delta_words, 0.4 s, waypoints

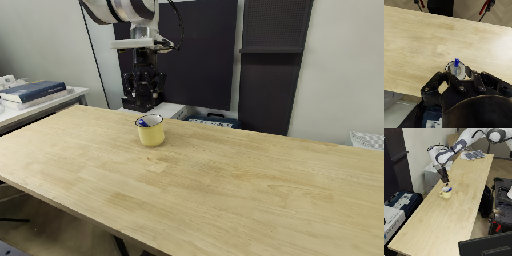R -169 233 618, -9 92 -38, -97 1 25, 51. Camera 391, -3 48 88, 100 7 0

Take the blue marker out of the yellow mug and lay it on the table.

R left 13 down 50 near 29 cw 1 open 1
